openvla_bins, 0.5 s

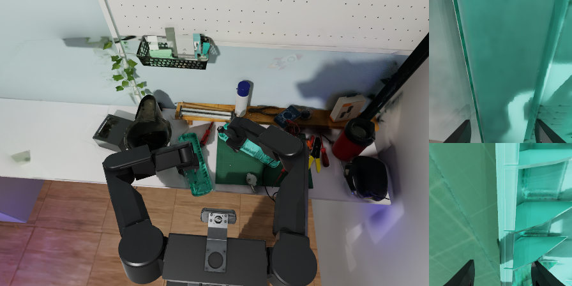R 117 23 1282, 14 58 80, 56 -72 42, 44. L -118 140 1226, 6 68 73, 96 -23 14, 49. Camera 1149, 0 -50 -86

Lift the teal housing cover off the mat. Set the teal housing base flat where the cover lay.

126 128 128 127 128 126 0 129 128 128 128 128 128 19
